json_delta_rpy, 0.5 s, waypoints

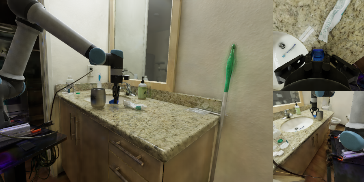R 444 -405 37, 0 0 -100, -93 -37 0, 37. Camera -273 -846 222, 91 39 -15, 40 -92 4

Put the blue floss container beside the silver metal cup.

{"arm": {"position": {"x": 0.5, "y": -0.8, "z": -14.6}, "rotation": {"roll": 0.1, "pitch": 0.1, "yaw": -0.2}, "grip": 0.63}}
